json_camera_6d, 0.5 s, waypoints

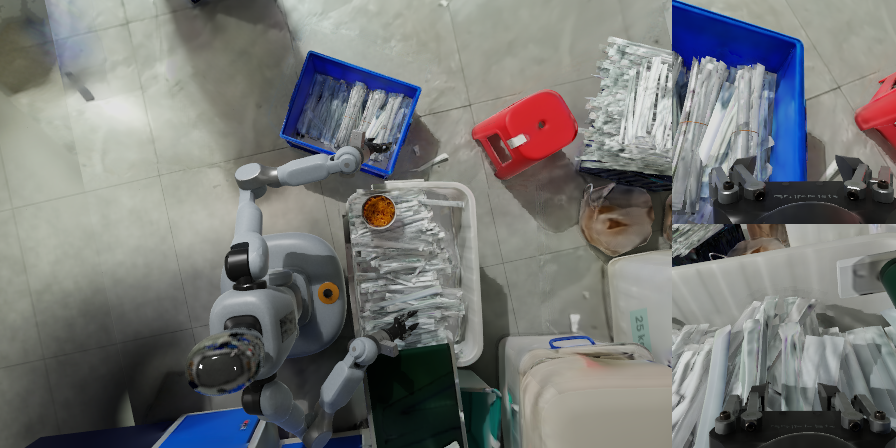R 321 373 1591, 76 -28 59, 18 96 22, 47. L 189 -336 1619, 51 -39 77, 86 28 -43, 78. Camera 2004, -4 0 -100
{"right": {"position": [0.321, 0.373, 1.591], "rotation": [0.628, 0.058, -0.776, 0.181, 0.959, 0.218], "gripper": 0.047}, "left": {"position": [0.189, -0.336, 1.619], "rotation": [0.054, -0.877, -0.477, 0.859, 0.284, -0.426], "gripper": 0.078}}

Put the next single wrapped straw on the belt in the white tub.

{"right": {"position": [0.317, 0.369, 1.546], "rotation": [0.628, 0.059, -0.776, 0.180, 0.959, 0.219], "gripper": 0.047}, "left": {"position": [0.189, -0.335, 1.619], "rotation": [0.053, -0.878, -0.477, 0.858, 0.284, -0.427], "gripper": 0.078}}
